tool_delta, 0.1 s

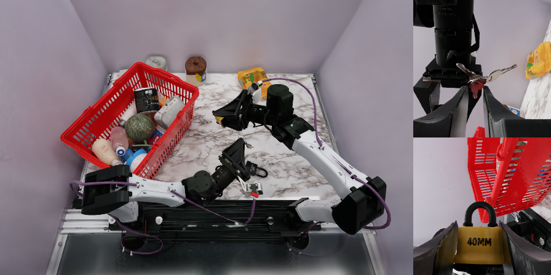R 49 613 426, -89 24 40, 27 96 1, 47. L 119 635 330, 73 -23 64, 33 94 -3, 17. Camera 932, 1 87 49, 100 -1 0

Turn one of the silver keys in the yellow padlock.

R500500500500500500453 L486479494508501500483
